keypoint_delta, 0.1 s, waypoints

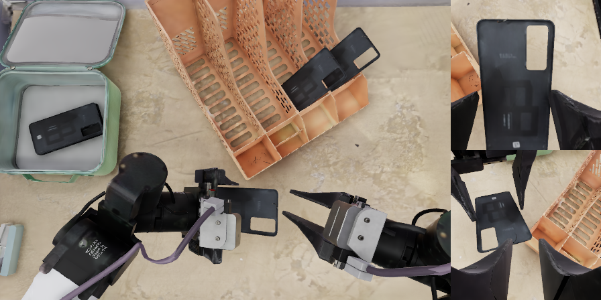R 87 458 -21, -89 31 35, 33 -10 94, 29. L 2 533 -34, 90 44 -3, -3 0 -100, 76. Camera 713, -2 99 13, 100 2 0

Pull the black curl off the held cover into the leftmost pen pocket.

R485515506505511491495509485 L500499499501499518499497486
